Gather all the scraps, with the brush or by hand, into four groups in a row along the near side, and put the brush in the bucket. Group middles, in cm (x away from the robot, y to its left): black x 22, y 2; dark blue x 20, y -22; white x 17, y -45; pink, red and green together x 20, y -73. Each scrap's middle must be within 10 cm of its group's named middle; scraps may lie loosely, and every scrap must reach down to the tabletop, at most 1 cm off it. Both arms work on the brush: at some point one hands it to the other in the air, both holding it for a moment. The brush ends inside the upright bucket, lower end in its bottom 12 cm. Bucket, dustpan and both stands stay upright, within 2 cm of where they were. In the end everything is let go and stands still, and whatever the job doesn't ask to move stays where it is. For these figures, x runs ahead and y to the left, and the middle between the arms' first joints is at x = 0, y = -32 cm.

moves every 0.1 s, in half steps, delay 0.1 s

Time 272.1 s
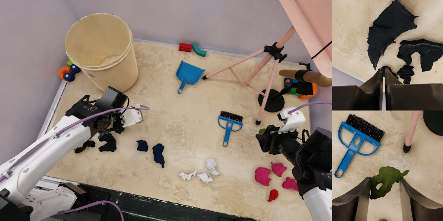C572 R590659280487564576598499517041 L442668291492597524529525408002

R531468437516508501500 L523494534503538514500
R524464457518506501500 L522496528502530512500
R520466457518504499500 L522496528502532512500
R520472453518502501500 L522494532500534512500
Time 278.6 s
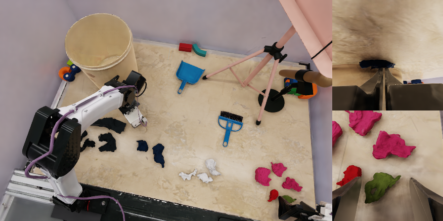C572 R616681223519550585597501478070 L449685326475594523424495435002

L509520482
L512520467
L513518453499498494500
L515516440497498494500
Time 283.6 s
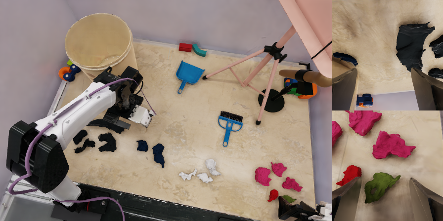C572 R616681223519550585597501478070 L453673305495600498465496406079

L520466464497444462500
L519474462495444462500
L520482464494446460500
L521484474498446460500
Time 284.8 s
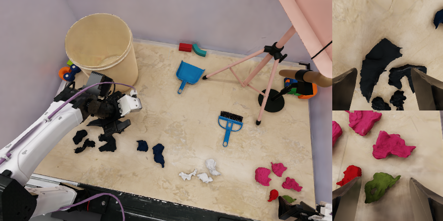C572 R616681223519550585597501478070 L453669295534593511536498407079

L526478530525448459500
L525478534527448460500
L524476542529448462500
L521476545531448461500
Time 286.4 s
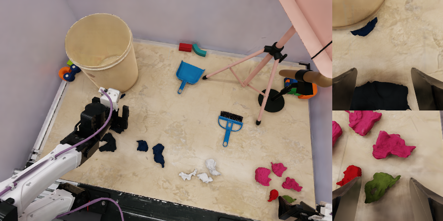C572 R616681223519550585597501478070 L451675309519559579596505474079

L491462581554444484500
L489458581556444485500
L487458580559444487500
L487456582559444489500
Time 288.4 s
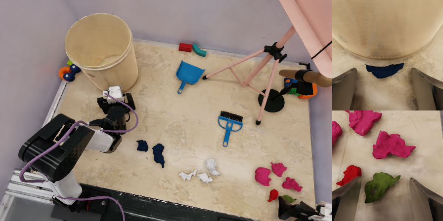C572 R616681223519550585597501478070 L447684328481526595598505518079

L506494511505500495500
L506494509505500495500
L503494506
L503494504
L503494504
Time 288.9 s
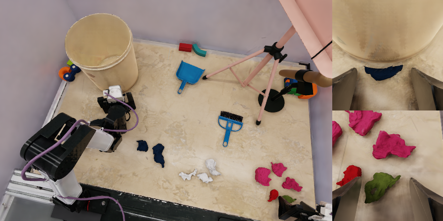C572 R616681223519550585597501478070 L447684329481526595598504519079

L503494504
L503494504
L502494502
L500494502
L500494502
L500494502
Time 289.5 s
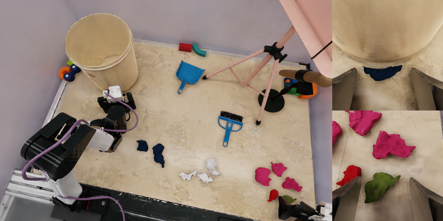C572 R616681223519550585597501478070 L448684329481525595598503518079

L500496502
L500496502
hold
hold
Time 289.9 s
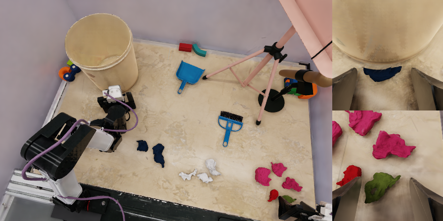C572 R616681223519550585597501478070 L448683330482525595598502518079

hold
L497502505
L496506509504498501500
L494508511504498501495
L494512513507498503495
L495512505505498503495
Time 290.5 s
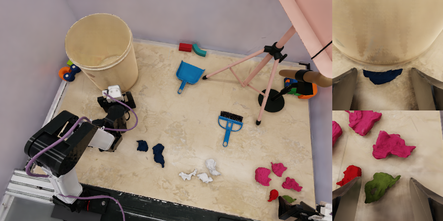C572 R616681223519550585597501478070 L447684331481523595598500519077

L496518499501498504492
L497520494497500507495
L497520493495500507492
L498520492493500507492
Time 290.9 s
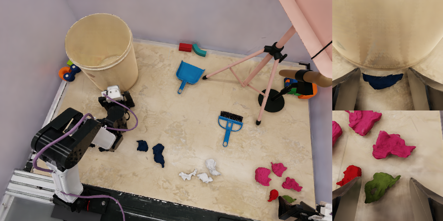C572 R616681223519550585597501478070 L447684332480519596598498521069

L498520492491500508495
L498520492491502508492
L498520492491502508492
L498520492491502508495
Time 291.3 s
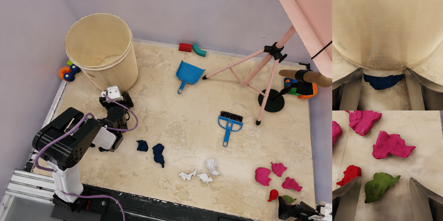C572 R616681223519550585597501478070 L447684332479518596598499522060

L500518492491502506492
L498518492491502506492
L498518492493502503492
L498518492493502503494
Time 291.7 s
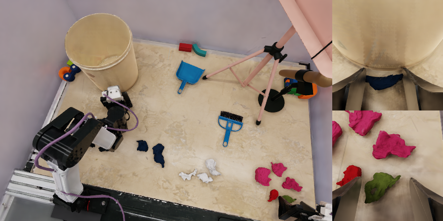C572 R616681223519550585597501478070 L446684332479518596598500522053

L498516492493502503495
L498518492493502503495
L501502485493502503506
L502486479493502503500
L504462469488502502500
L504440458486502501500
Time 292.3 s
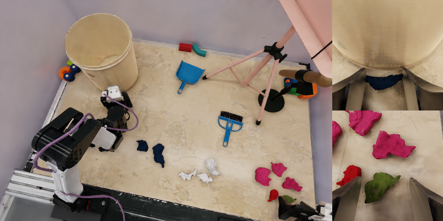C572 R616681223519550585597501478070 L446684332479520596598501521052

L508424456485504497500
L512408465490504492500
L508430478496502491500
L505456485500500492500
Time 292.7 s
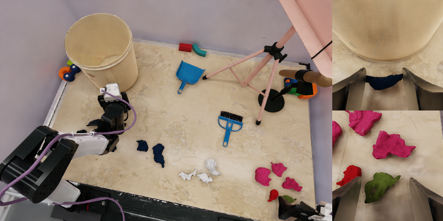C572 R616681223519550585597501478070 L447676326482530594598505518052

L507478495503498493500
L508476500509498492500
L509464506514498489500
L510458510518498488500
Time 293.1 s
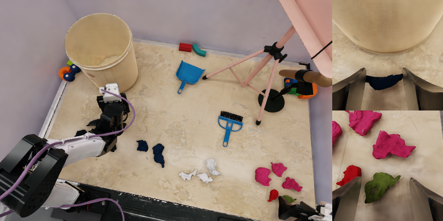C572 R616681223519550585597501478070 L446677323482536591598508517052

L508458511518498488500
L508458511517498491500
L504462509515496491500
L502474508511496494500
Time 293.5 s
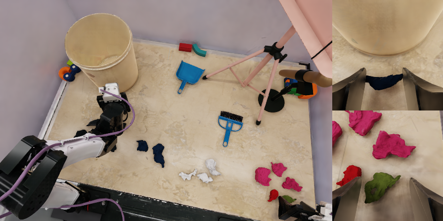C572 R616681223519550585597501478070 L448674324483533593599505517052

L497488505506496497500
L496498501
L496504499
L498504498
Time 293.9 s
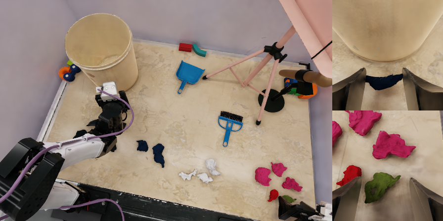C572 R616681223519550585597501478070 L448671325482529594598501518052

L498506498
L500506498
L500506498
L500506500
L500506498
L500504500
L500504500
L500504500
L500504500
L500504500
L500504500
R500482500 L501484494
R500462500 L504462487
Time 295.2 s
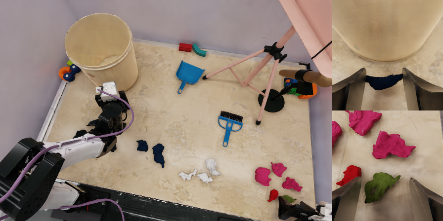C572 R616681223519550585597501478070 L448671324482530594598502519052

R498444502498498502500 L510442476502504498500
R495434505 L514422469508506490500
R477438519492494514496 L519426460508506488500
R459448530488492523500 L518444448504506487500
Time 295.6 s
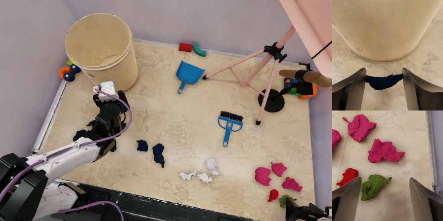C572 R619672223521549584597496478069 L450663322485528595599499516052

R448462538485490527495 L522468433500508488500
R449476534481494530494 L522486423496510489500
R455492529481498528495 L524502414495512487500
R460500526481500526492 L528512411493512485500
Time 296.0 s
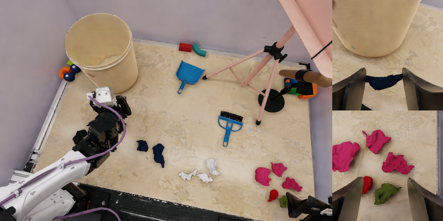C572 R613665230511555583599500486063 L455654313493525597599491510052

R472504515483504519494 L519518429494508489500
R478504514483506516500 L519522431492508491500
R481502518482504514500 L519524429491508494500
R487502517486504511500 L515524438491506496500
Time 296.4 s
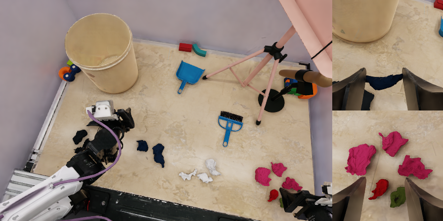C572 R607666234503561579599509489056 L460654302502527596599484502052

R492500520485504507500 L516524436491506498500
R494500522485506507500 L512530435490506500500
R489500529483502505500 L516540426489508504500
R488500533483502505500 L516540424489508508500
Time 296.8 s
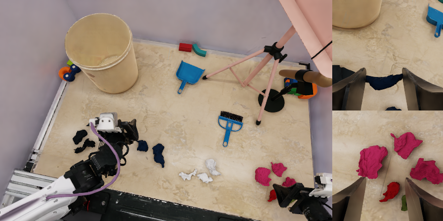C572 R602667237497566575598515490056 L466655291510529595598480495052

R492502534482506503500 L511538429490506512500
R493502536480508504500 L507538431490504514500
R493504536480508504500 L502536436493502518500
R495504538480510504500 L503532440495502517500
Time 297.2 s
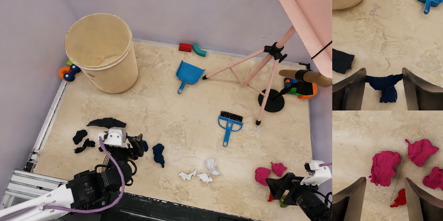C572 R597667242491572569598519493056 L471660279518534592598483487052

R493504540480510502500 L506532444497502519500
R492502542480510502500 L508534446500502520500
R491500547480512500500 L509542453502502522500
R491500551478514500500 L509548460506502521500
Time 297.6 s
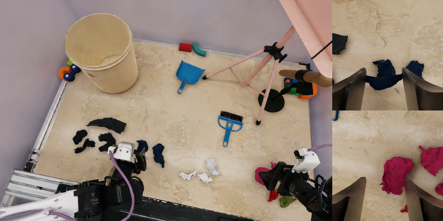C572 R592668247487578561597523492056 L474666269521538590598492480052

R488502553478514500500 L502554477507500517500
R486504556477514498500 L498554488509498513500
R483504558477516496500 L494548501509494504500
R479504563475516495500 L493548505508494500500
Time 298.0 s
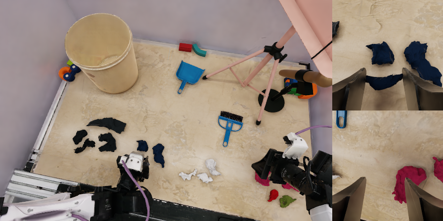C572 R587669254484585551596525489056 L476675264520540589597503477052

R476504568474518493500 L495542505507494497500
R472506568474520493500 L497534507507496493500
R469510563472520491500 L499518506507496493524
R468512557471520489500 L499506506507496493524
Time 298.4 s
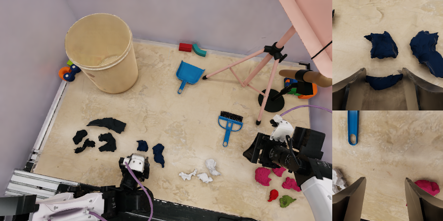C572 R580670265485590540596523484056 L475683264519540590597504477054

R468512555471520485500 L499496506507496495519
R469512553472520483500 L495496505506496499500
R471512548474518481500 L489498506507496503500
R476512543478516480500 L487500505505496505500
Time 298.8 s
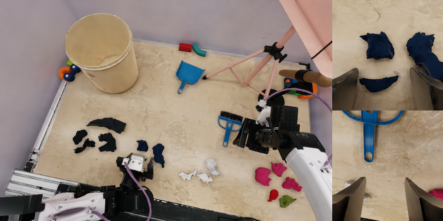C572 R573671275489595529596518477056 L476683264520539590597500478075

R487510527482514481500 L489500504505496505500
R492510520484512483500 L490502502
R495508515486512482500 L492502502
R493508518489510484500 L494502501
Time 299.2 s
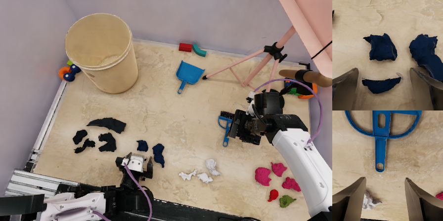C572 R569672280495597522595512473056 L476683264519537591598502479075

R495508515489508484500 L496502501
R500508508491506485500
R502506508491506485500
R502506510493504487500
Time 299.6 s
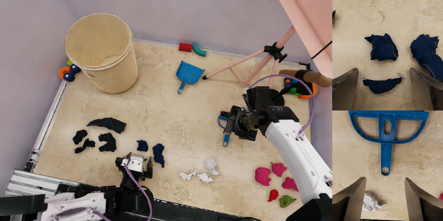C572 R566673283498598519595508470056 L475683265518537591598502479075

R498506513493504487500
R498508513493504485500
R500508508493504487500
R505508503495504487500
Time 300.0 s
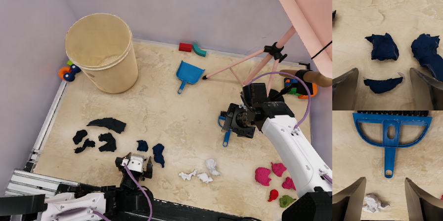C572 R565673286500598518595506469056 L475683264518537591598503479075

R508506498496502489500
R510504498496502489500
R510504498496502491500
R508504500496502491500
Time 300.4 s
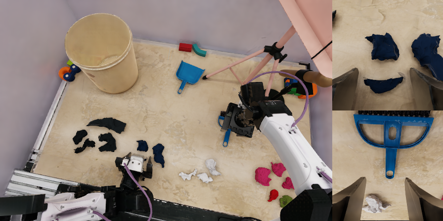C572 R565673286501599517595505469056 L475683264518537591598503479075

R506504501498502490500
R504504501499500494500
hold
hold
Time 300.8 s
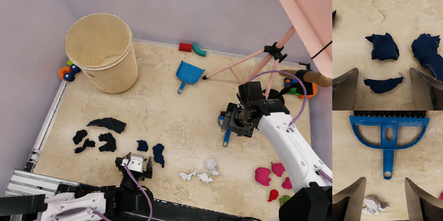C572 R565674286505599516595501468056 L475683264518537591598503479075

hold
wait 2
R503518495
R505534493
R504550489
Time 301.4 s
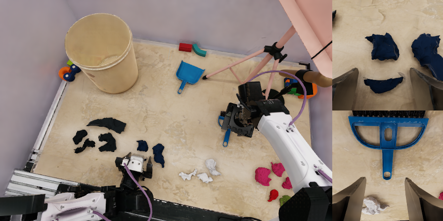C572 R565674286505599516595500468056 L475683264518537591598503479075

R502560489
R502558500
R501554506
R502546508
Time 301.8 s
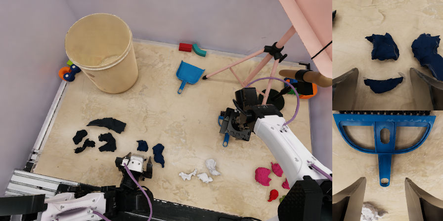C572 R566681283505599513595499468056 L475683264518537591598503479075

R502538508
R501526506
R501516504
R500512502502500502460
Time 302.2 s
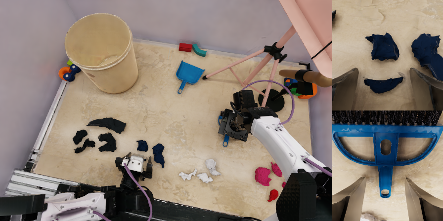C572 R566686284505599514595499468056 L475683264518537591598503479075

R502510500502500500460
R502510498500500500460
R502510498500500500481
R502510498500500500483
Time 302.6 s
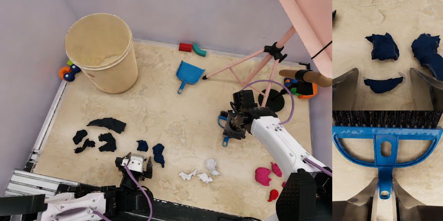C572 R566686284505599515595500468018 L475683264518537591598503479075

R502510498500500500483
R502508498500500500483
R502482498 L502484500
R502456498 L500470500
R500424498 L502452500
R496394501502500502490 L506438501
